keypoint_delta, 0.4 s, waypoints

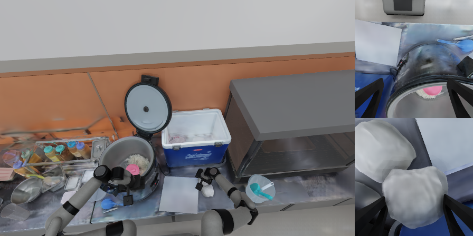R 181 1231 510, 8 99 13, -86 0 51, 74. L -249 907 327, 5 100 0, -99 5 -12, 89. Camera 1305, -1 73 68, 100 2 0

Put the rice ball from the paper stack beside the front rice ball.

R557502531495501505501499499
